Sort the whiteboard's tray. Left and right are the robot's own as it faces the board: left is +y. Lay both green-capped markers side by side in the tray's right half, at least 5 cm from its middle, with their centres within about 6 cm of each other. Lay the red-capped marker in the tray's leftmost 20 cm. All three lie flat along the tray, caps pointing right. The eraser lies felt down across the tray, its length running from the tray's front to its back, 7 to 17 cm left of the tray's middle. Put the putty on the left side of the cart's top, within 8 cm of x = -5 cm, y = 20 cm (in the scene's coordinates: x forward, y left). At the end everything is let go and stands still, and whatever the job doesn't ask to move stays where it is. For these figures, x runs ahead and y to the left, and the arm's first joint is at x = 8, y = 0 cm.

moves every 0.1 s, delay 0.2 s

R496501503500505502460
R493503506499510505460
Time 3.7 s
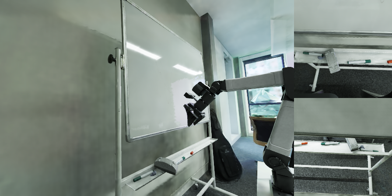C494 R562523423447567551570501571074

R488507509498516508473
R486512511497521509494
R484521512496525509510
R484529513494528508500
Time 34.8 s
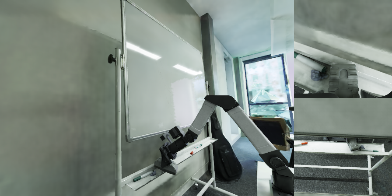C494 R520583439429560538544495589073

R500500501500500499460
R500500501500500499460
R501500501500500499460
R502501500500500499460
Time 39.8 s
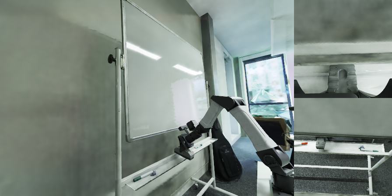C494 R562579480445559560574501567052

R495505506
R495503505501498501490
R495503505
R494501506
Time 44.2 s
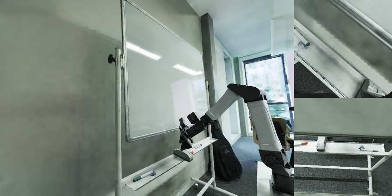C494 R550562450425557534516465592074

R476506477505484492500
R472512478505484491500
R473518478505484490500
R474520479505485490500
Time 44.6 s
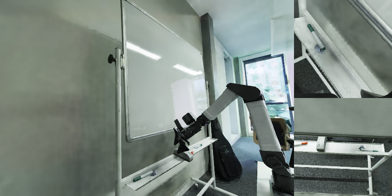C494 R540563442423560524497460591074

R474521478505485490500
R474520480506486489500
R475518482507487490500
R478517484507489490500
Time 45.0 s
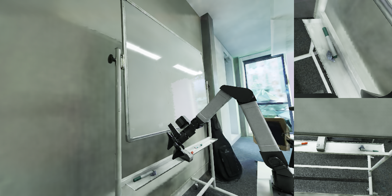C494 R530567436423563513480457588074

R485516488506492491500
R490514492505495492500
R494513495504496493500
R496511495504497493500
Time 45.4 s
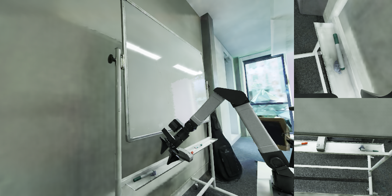C494 R519572429425566505464453581074

R497510497503498494500
R499510497502499494500
R499510498502500494500
R500511498502501494500
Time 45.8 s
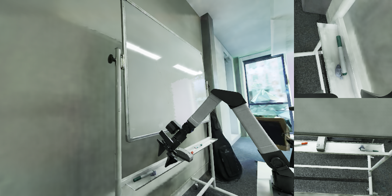C494 R516575427427568504460452578074

R500511497501500495500
R501510498501500495500
R502507499501501495500
R503504500502501496500
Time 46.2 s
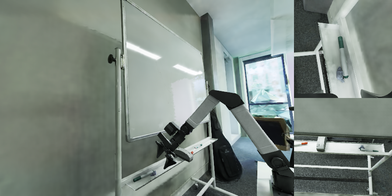C494 R514576427427569503458452577074

R504502500502501496500
R505503500501501496500
R505503500501501496500
R504503500501501497500
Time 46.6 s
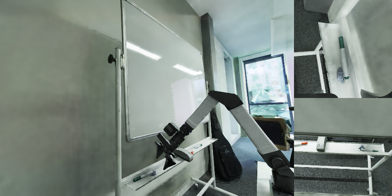C494 R513577427428569503457453577074

R503502499
R503502499
R502501499
hold
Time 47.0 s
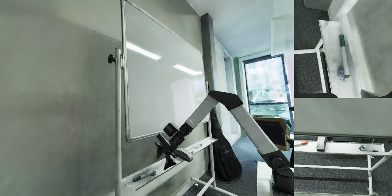C494 R514578427430571504457453577074

hold
hold
R492505500500499500461
R484510501500498500461
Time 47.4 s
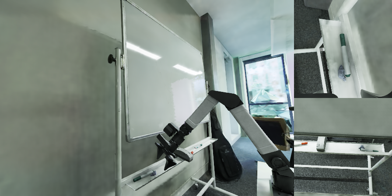C494 R515578427430571504457453577074

R478515501499498499475
R478518501
R483518501499499498510
R487516501
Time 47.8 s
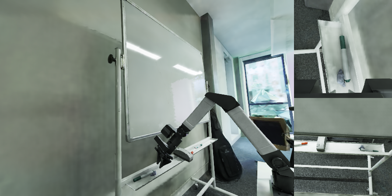C494 R510581427431572503455453576031

R491511502
R493510501
R494510501499501499500
R493510501
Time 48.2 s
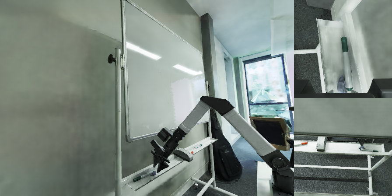C494 R507586427432573502453455576034

R494510501
R495510500498501499500
R496508501
R495507501
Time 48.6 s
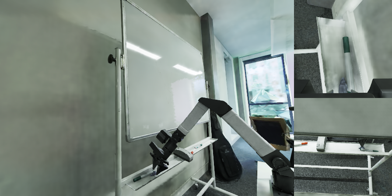C494 R505589426433574501452456576034

R497507500
R497506500
R497505500
R497504500
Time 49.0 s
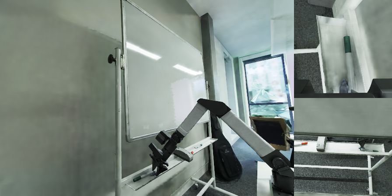C494 R505590427433575501452456576034

R497504500
R497504500
R497504500
R497504500
R498504500
R498504500
R498504499
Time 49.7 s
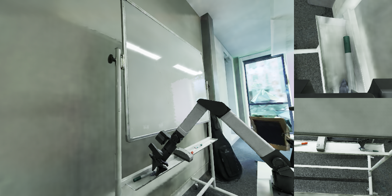C494 R505590427433575501452457577034

R498504499
R499503499
R499503499
R499503499
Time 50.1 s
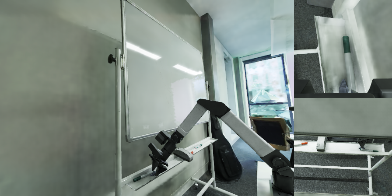C494 R504591427433575501453457577034

R499504499
R499503499
R499503499
R499503499500499500495
R499503499500499500495
R499503499500499500495
R499501500500499500495
R500501499500499500495
R501501499500499500495
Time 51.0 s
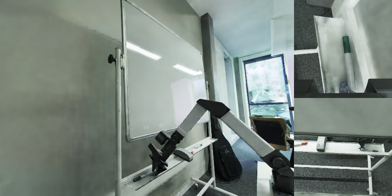C494 R504591427433575501453457577026

R503499498500499499495
R504500497499498499495
R504499497499499499495
R504499497499499499495
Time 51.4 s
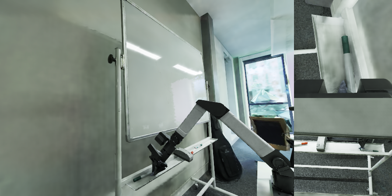C494 R503592427433574502454456577015

R504499497499499499495
R506492496499499498495
R507485496498499498495
R507476496499499499495
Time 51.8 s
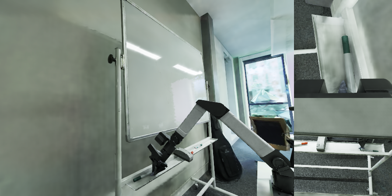C494 R504592427433574502454456577014

R508466496499499499507
R505466498
R500468500
R497472502502499504500
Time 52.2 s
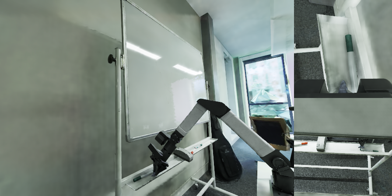C494 R506591426436577501452459578014

R496475503502499504500
R495475504502500505500
R494475504502500505500
R493476503502500505500
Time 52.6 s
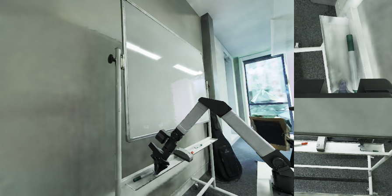C494 R507589425437578500451461578014

R495483502502500504500
R497492502
hold
R499503500
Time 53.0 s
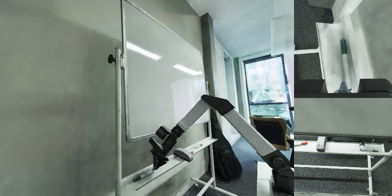C494 R506583426434575501453457577014

R499502500
R499502500
R500502501
R500502501
R500502501
R499502500
R499502500
R500502501
R503495495500497500508
R507489488500494500500
R513484475500488500500
R520480465500484500500
R519481466500484500500
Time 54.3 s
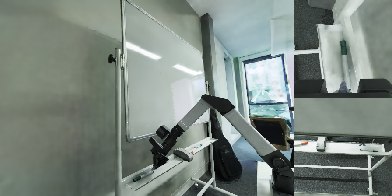C494 R506582425434575500451457576014

R519485462500483500500
R523491458500482500500
R529494453500481499500
R522496463500485499500
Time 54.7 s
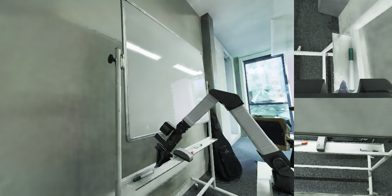C494 R510576417432573492443454568014

R519493465500485500500
R521493464501484500500
R528494457500482499500
R524496463500485499500
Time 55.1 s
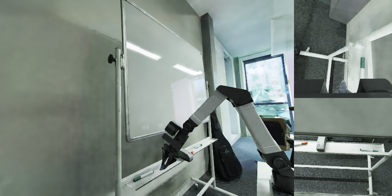C494 R516574406433572482434453559014

R524496463500485500500
R527498461500485500500
R531499455500483499500
R525498463500486499500
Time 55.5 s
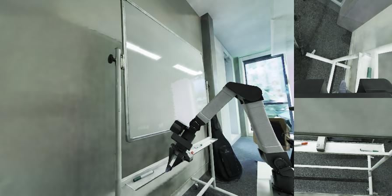C494 R521571397435571475428452550014

R524498464500485500500
R528500463500485500500
R533501457500483499500
R528502464499486498500
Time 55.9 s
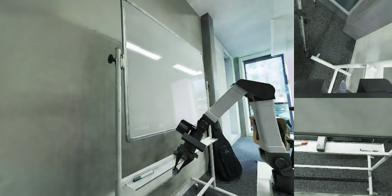C494 R527569387437570467423449539014

R527502465499486499500
R530503464499485499500
R536504458500483499500
R530503465499486499500
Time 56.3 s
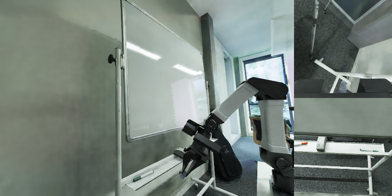C494 R534568375441569458419447526014

R530503466499486499500
R532505465500486499500
R537505459500484499500
R532506467499487498500
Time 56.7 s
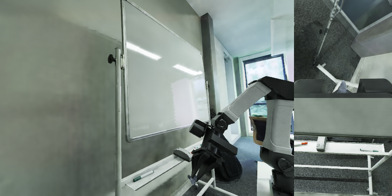C494 R541566365445568451418445514014

R532506470499487498500
R534507469499486498500
R540507463500484498500
R534507469499486497500
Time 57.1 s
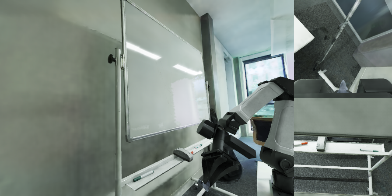C494 R549565355451566444419442503014

R534508472499487497500
R536509472499486497500
R543509467500484497500
R535508474499487497500
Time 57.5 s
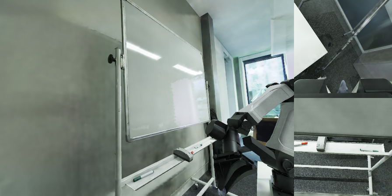C494 R556565345458565437421440491014

R536509477499488497500
R538511476500487496500
R544511472500484497500
R546510471500482497500
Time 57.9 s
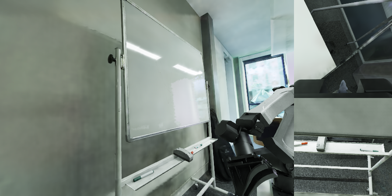C494 R565564336465563431425437480014

R546512475500483497500
R543512478501485496500
R544513479501485496500
R544513481501484497500
